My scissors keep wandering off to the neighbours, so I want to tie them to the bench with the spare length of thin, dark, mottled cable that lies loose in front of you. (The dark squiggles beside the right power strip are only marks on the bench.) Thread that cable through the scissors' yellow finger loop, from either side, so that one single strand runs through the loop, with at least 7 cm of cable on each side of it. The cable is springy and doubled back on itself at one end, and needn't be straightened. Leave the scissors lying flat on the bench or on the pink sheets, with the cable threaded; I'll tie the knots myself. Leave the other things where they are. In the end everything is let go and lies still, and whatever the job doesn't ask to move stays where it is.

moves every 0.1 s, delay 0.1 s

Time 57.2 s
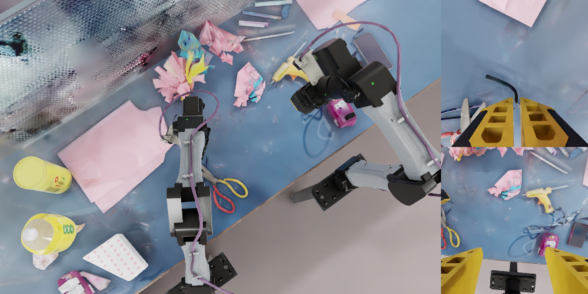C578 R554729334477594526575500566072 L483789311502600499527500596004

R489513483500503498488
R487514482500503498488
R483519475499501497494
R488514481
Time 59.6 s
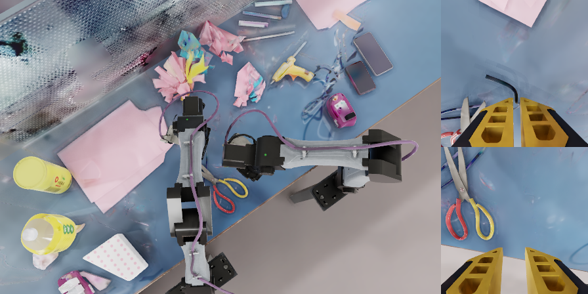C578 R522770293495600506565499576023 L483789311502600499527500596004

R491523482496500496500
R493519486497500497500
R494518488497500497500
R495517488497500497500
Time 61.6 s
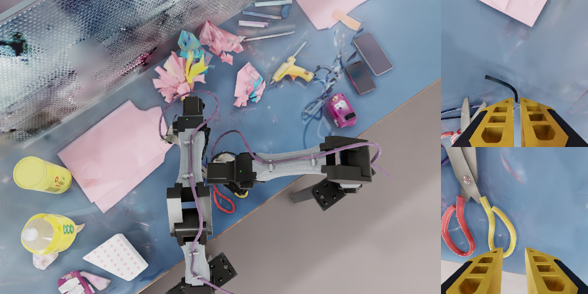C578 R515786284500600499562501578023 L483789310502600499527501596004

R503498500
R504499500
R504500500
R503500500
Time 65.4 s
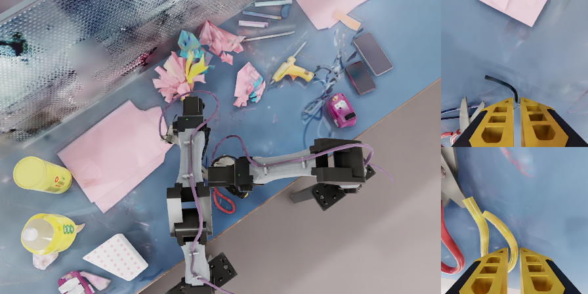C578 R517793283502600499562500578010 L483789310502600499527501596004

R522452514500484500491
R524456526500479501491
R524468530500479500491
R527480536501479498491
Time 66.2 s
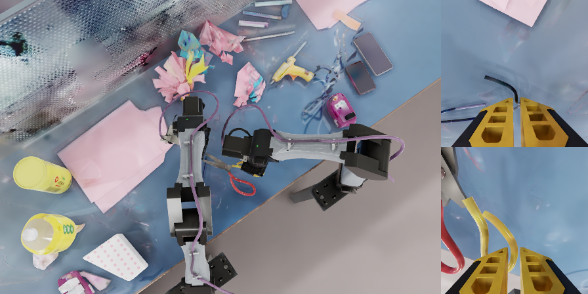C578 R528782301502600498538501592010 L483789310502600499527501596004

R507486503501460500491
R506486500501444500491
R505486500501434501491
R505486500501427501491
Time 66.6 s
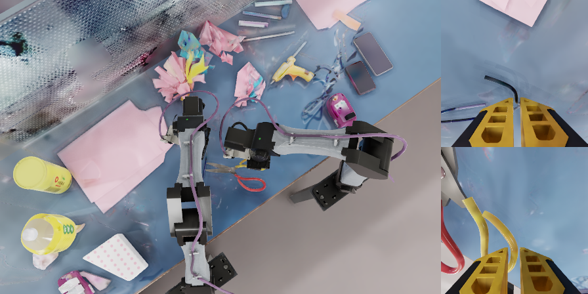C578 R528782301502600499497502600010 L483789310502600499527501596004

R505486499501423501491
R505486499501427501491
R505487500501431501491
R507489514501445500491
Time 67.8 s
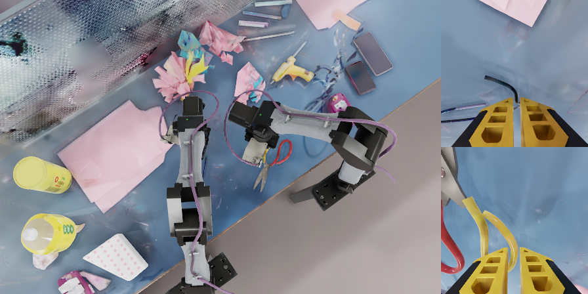C578 R532788316504600498406504533010 L483789310502600499527501596004

R491504513502485503491
R494504512502487502491
R496503511502489501491
R498503508502491501491
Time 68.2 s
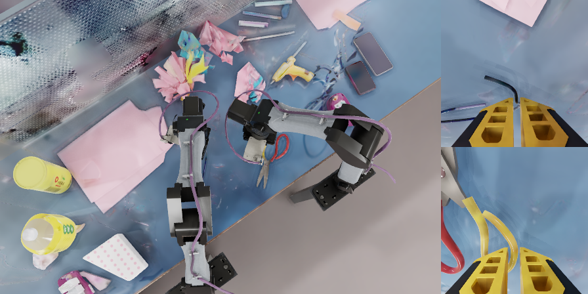C578 R530791318501600500403501523010 L483789310502600499527501596004

R499504506501493500491
R501506505501495500491
R502506504501496499491
R503503503501496499491
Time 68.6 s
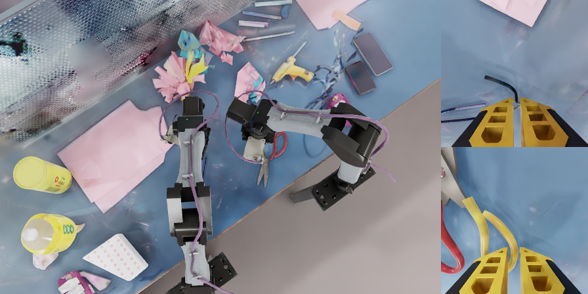C578 R529793319500600500402500519010 L483789310502600499527501596004

R502500503501497499491
R502500503501497499491
R502500503500497499491
R502500503500497499491
R502500503
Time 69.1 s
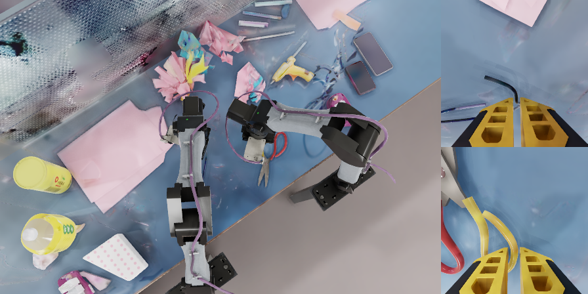C578 R529793319500600500402500517010 L483789310502600499527501596004

R502500503
R502500502
R502499502
R501499502
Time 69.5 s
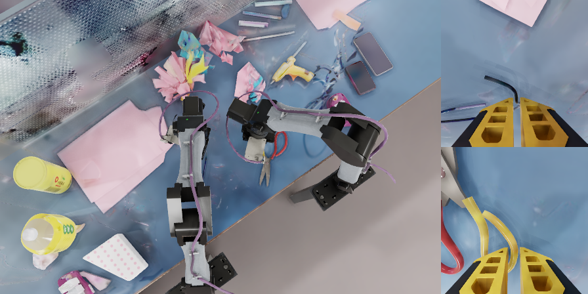C578 R530793320500600500401500515010 L483789310502600499527501596004

hold
hold
hold
R500499499500501500514 L500500500500500500513
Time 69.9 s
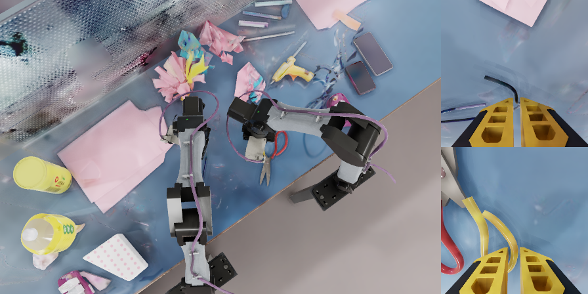C578 R530793320500600500401500515010 L483789310502600499527501596004

R500499499500501500514 L500500500500500500513
R500499499500501500512 L500501500500500500507
hold
hold
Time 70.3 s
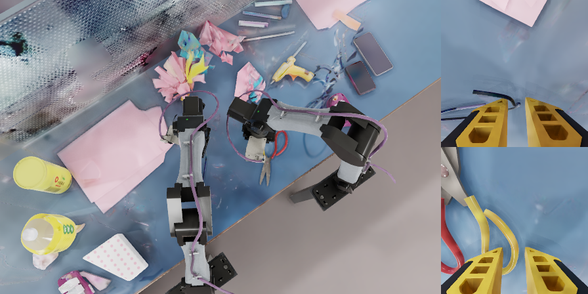C578 R530793320501600500401501515022 L483789310502600499527501596016

hold
R500487499503502501500 L499486501503507503520
R499474500505504502500 L497472501507513505520
R503467491511509506500 L496460496510519507510
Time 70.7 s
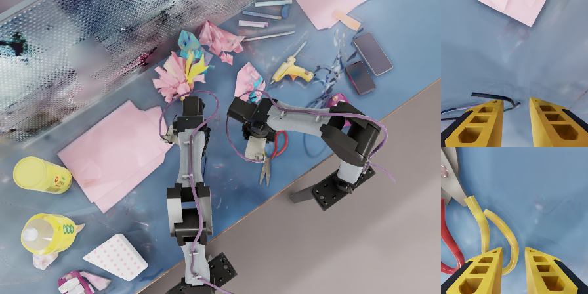C578 R530793320502600501402501517022 L483787311502600501531499595036

R506460483517512509500 L495453490511523509500
R511467473520514512500 L495465480511525511500
R513479471520516513500 L496480475510525512500
R509491485513535514500 L499496471510526512500
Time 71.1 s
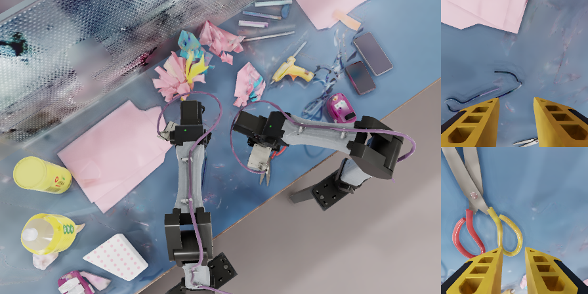C578 R534783311495598517403491524022 L482773304498599513549490586036

R500494498506553518500 L501502474512526512500
R494494506501566522500 L504504480515526512500
R493494506499571524500 L505504485517526512500
R494495504497573524500 L507503491518526512500
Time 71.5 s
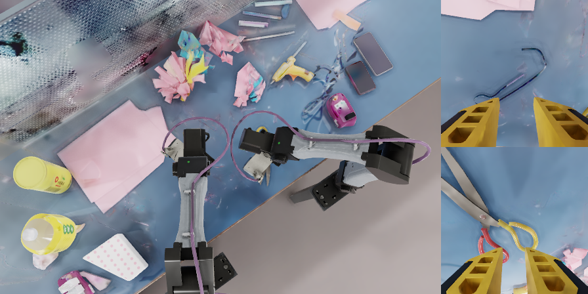C578 R535783310496597523424482562022 L483774291495598519567489574036

R494495504496574525500 L507503494518526512500
R494495504496574525500 L506503498518526512500
R494495503496574525500 L505503501518526512500
R494495503496575525500 L504503505518525512500
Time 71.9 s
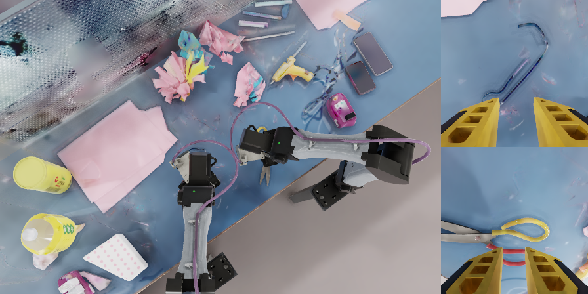C578 R535783311496597523486477596022 L485777284495594532583486554036

R494495503496575525500 L504502509518526511500
R493495503496575525500 L504502512518526511500
R494495503496575525500 L504501514519526510500
R496497499500558524500 L505500515518524509500
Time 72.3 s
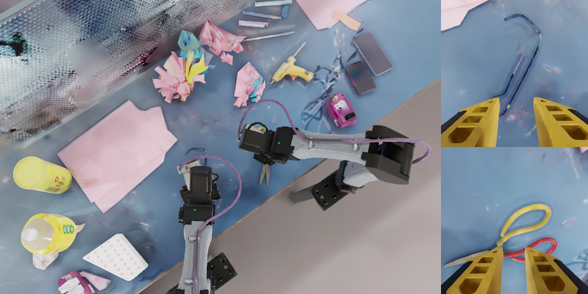C578 R535783311496597522563486576022 L485780281496589545595490528036

R497499495505540521500 L504497517516521507500
R498499494509525518500 L503495518515517506500
R494495495510517516500 L503494517514515505500
R491493501509512514500 L503495513511511503500
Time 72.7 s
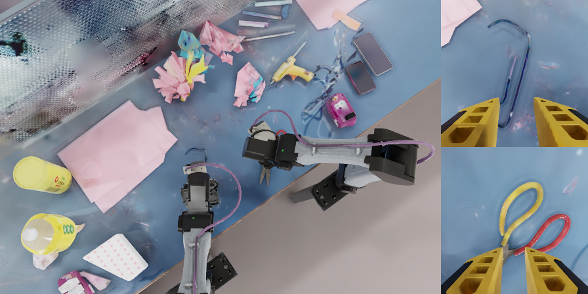C578 R538785308494596527585491552022 L485782282500585553599493511036

R491494503509510514500 L503496512511511503500
R492497503509508513500 L503496512512512503500
R493499501510508513500 L503498511512514504500
R492498502509507513500 L503497512513514504500
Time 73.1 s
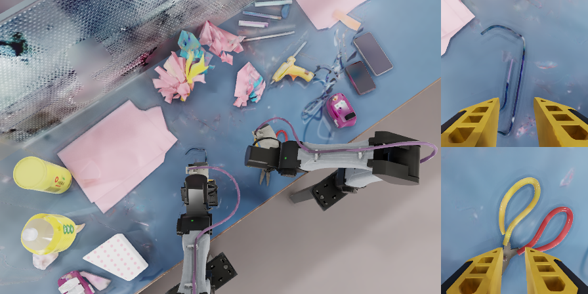C578 R538787307492594533589492545023 L485783283503583556600495501036

R491495503508506512500 L503495513512511503500
R490492505506504511500 L504494512510508502500
R490491505505503510500 L504493511508505501500
R491491505505502509500 L503494509507504500500
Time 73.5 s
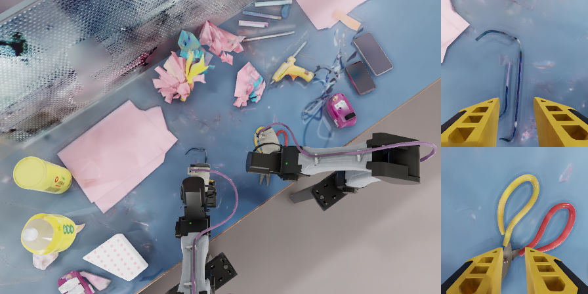C578 R538787307490593536591494541023 L485783284506580560600498494036

R492492504505501508500 L503495508506503500500
R493493503504500507500 L502495508506502500500
R495496502502500504500 L502496507506502500500
R498498501 L501497506505501500500
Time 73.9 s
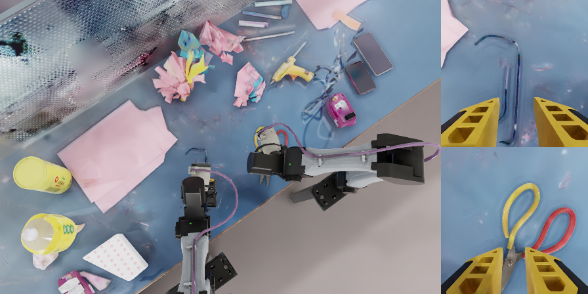C578 R537785308484591539592498540023 L486782285507579561600498492036

L501497505503501500500
L500498504
L500499502
hold
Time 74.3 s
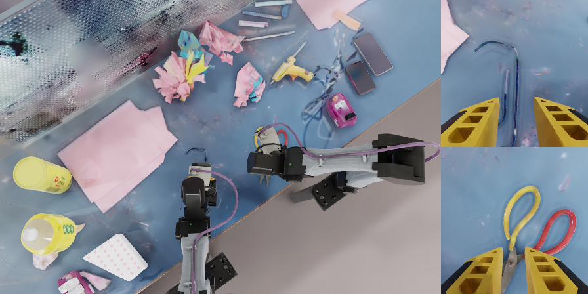C578 R536785308484590540592499540023 L486781286507576564600498491036

hold
hold
R499506498 L496508501500503500500
R498511496 L494514501501506500500
R498512496 L494515501501507500500
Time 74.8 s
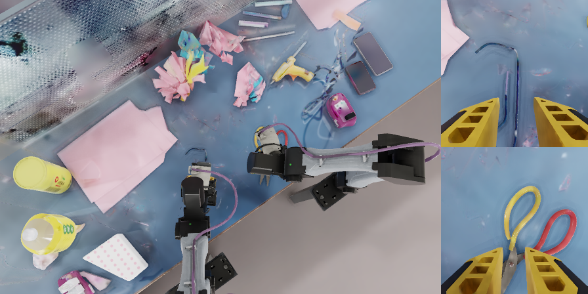C578 R536785307482590540592500540023 L485782287508576565599498490036

R500515498 L500516498501506500500
R501515499 L503512500501505500500
R501515500 L503512500501503500500
R501514500 L502512500
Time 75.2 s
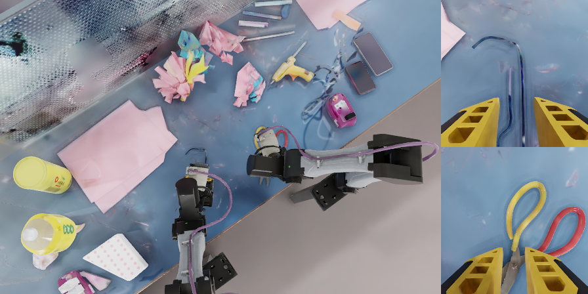C578 R535788307482590540591500540023 L484786287511576565599498486036

R501512500 L501510499
R501512500 L501510499
R501512500 L501510498
R502513500 L501512497
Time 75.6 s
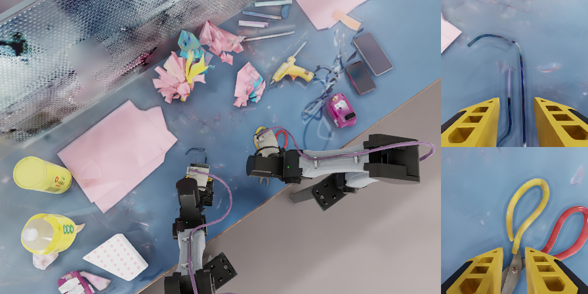C578 R535790307482590540592501540023 L484788287511575565599498485036

R503511500 L501510497
R502509500 L501507497
R502507500 L501505497
R502507500 L501505497
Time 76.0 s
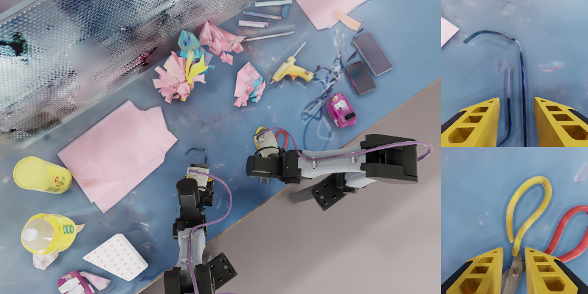C578 R535791307481590540592501540023 L484789287511575566599498485036

R503507500 L501506496
R503507500 L501506496
R503506500 L501505496
R502504500 L501504497
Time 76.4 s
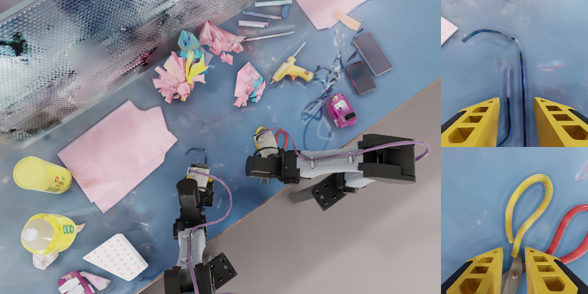C578 R535792307483590540592500540023 L484790287511575565599498485036

R501502500 L500502499
R502502500
R502501499
R502501499
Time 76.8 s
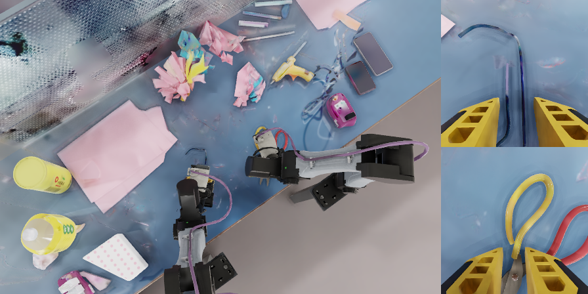C578 R535792307483590540592500540023 L484791286512576564599498485036

R502501499
R502501499
R502501499
R502501499
R502501499
R501501500500500500477 L500500500500500500464
R501501500500500500477 L500500500500500500464
R500501500500500500489 L500500500500500500487
R501501499500500500489
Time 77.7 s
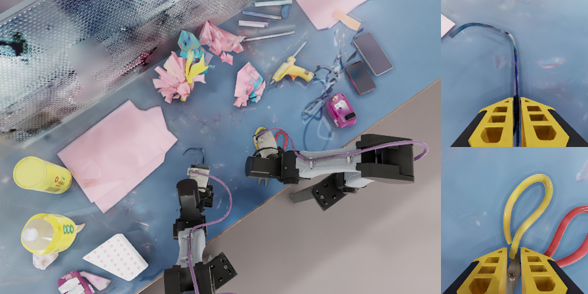C578 R535792307483590540592500540012 L484791286512576564599498485005

R501501500500500500489
hold
R501494500 L500493500
R501487499 L500486500
R499479501 L499475499
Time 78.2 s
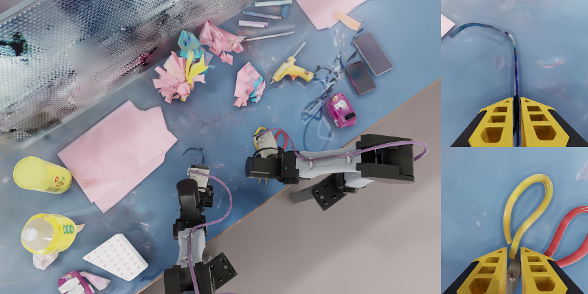C578 R535792307483590541592500540012 L484791286512576564599498485005

R498471503 L497465499
R494472503 L497469502
R490475503500499503490 L498481501
R491481502500499503490 L501493498
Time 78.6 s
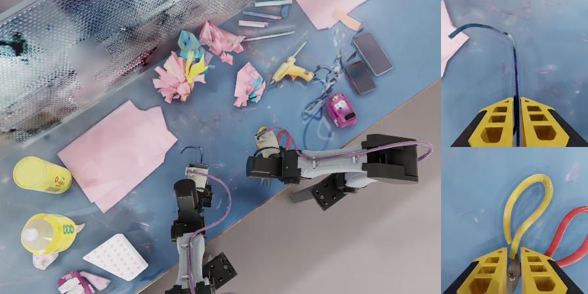C578 R537790307485590540592497540012 L484784286511574566599498485005

R492483502500499503490 L501495499
R490483503500499504490 L500492501
R488482503500499505490 L500491503
R489484503501499505490 L500490504
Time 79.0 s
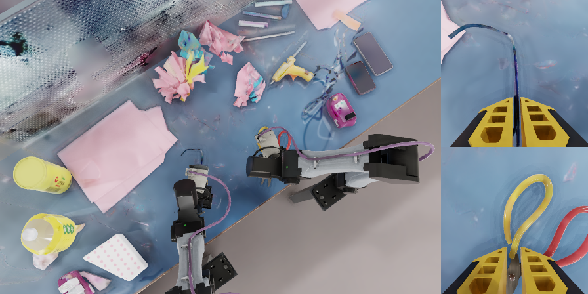C578 R536788307485591539592498540012 L484785285512577563599497485005

R494490502 L500491505
R499497501 L500494503
hold
hold
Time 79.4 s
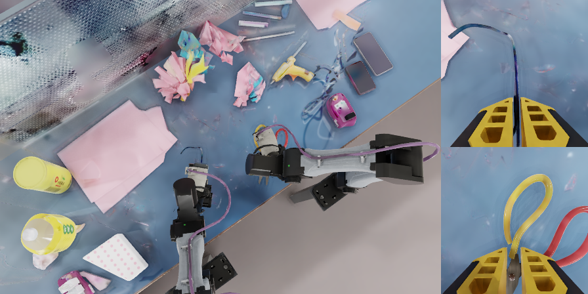C578 R535785307482590540591500541012 L484782286512576564599498485005

hold
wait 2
R488496503496494502490 L504495505503502496497
R477491504492488503490 L508491509505503492497
R467486505490482506490 L511487512507505489497
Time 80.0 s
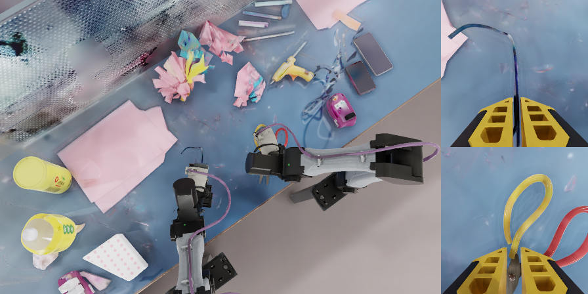C578 R534784309482591537590500543012 L485782286515575564598495483005

R461485502489477507490 L512484515509505487497
R463488499488474508490 L513483516509505486497
R461490499488473509490 L514483516509505486497
R461491499488472511490 L514483515509506486497
